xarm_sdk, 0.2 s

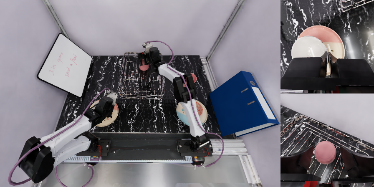R 632 -6 118, 83 44 -34, 46 -89 0, 86. L 219 227 63, 67 -5 -74, -29 -94 -19, 4. Camera -121 11 854, 51 1 -86, 0 -100 -1
right.set_servo_cartesian([632.4, -5.9, 118.0, 179.9, -69.9, 27.8])
right.set_gripper_position(840)
left.set_servo_cartesian([219.5, 227.2, 63.3, -165.4, -39.8, -26.5])
left.set_gripper_position(39)

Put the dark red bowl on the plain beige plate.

right.set_servo_cartesian([631.5, -3.3, 114.9, 180.4, -69.9, 27.5])
right.set_gripper_position(844)
left.set_gripper_position(0)
